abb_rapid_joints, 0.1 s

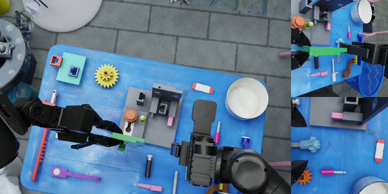R joints 2 -31 38 -112 -95 39 -77, 249 -118 64, 17 -1 -99, -11 -99 -1, 63. L joints -15 52 -51 -106 6 8 -53, 273 73 135, -15 -72 -67, -98 20 0, 8. Camera 172 0 1089, 21 0 -98, 1 -100 0
T_ROB_R: MoveAbsJ [1.9,-30.6,38.4,-112.1,-95.0,39.4,-76.6], vmax, fine, tool0;
T_ROB_R: g_MoveTo 62.6;
T_ROB_L: MoveAbsJ [-15.4,52.3,-51.2,-105.7,6.4,7.6,-52.8], vmax, fine, tool0;
T_ROB_L: g_MoveTo 8.2;

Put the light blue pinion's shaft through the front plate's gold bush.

T_ROB_R: MoveAbsJ [1.1,-29.9,39.0,-109.3,-93.3,39.3,-74.9], vmax, fine, tool0;
T_ROB_L: g_MoveTo 0.0;
